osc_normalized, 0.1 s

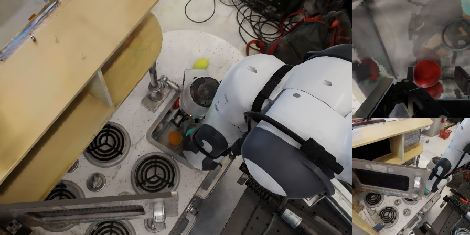R 604 -210 -41, 22 -21 -95, 19 97 -17, 60. Camera 363 206 970, 23 -34 -91, -82 -57 0

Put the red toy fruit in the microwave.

[0.002, -0.006, -0.002, 0.004, -0.003, 0.002, -0.36]
